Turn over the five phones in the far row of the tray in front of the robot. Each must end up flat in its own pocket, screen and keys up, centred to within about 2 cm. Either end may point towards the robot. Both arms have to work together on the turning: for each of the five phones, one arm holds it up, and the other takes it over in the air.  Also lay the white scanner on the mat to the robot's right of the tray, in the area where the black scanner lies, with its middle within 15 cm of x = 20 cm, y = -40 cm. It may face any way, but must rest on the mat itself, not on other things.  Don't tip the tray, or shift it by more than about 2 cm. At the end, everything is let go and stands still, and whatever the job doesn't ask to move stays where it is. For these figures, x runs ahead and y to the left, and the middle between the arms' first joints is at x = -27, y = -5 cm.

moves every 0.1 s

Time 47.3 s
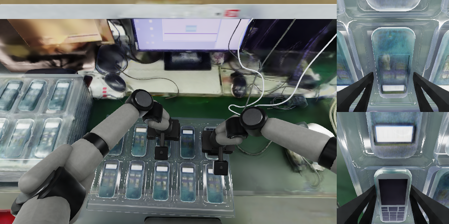C561 R537675303500600500400500506053e590577252 L492674314499600500400499506065e450586254

R499501500500499500514 L500503500500500501476
R500500499499499500513 L500501500500500501476
R500500499499500500511 L500501500500500500487
L501501500500500500490
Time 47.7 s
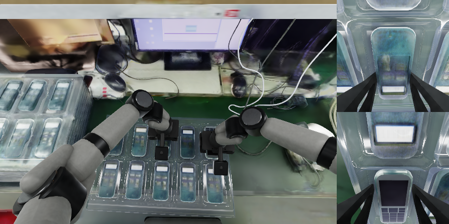C561 R537675303500600500400500505064e590577252 L492674314499600500400499506053e450587255

L500501500500500501490
L500501500500500501490
R500492500 L501493501
R500486500 L501485501
R498477500498501507500 L501476501498498492490
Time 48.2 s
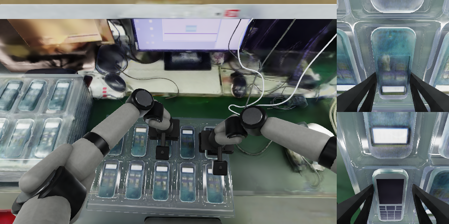C561 R536673302498600499400498505064e591576251 L494672313501600498400501506052e449586254

R500470501497503514500 L501469502497496485490
R501469502496504517500 L498470501496494482490
R501472500495504517500 L500471499497494483490
R495474497495504518508 L504473497497494482490
